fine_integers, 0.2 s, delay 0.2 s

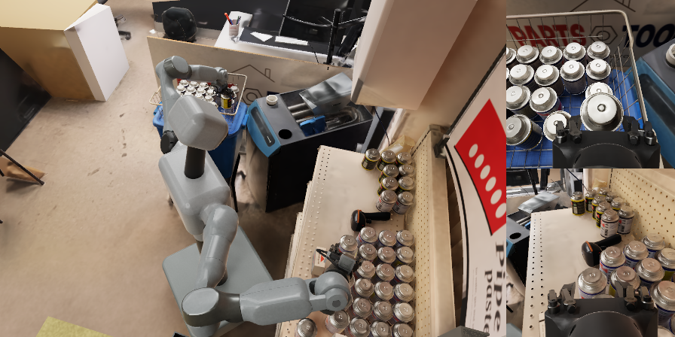R 351 -502 154, 66 41 -62, 53 -85 1, 65. L 459 713 -133, 28 38 -88, 76 -65 -3, 65. Camera -179 -770 1267, 29 53 -80, 87 -49 0
35057,-50184,15400,-25312,-7376,-12244,6529,45937,71311,-13304,-25842,-11826,-6214,6507

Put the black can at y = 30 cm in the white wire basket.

39110,-47494,10218,-25175,-7421,-12230,6768,44740,70763,-22158,-25832,-12362,-5491,2396
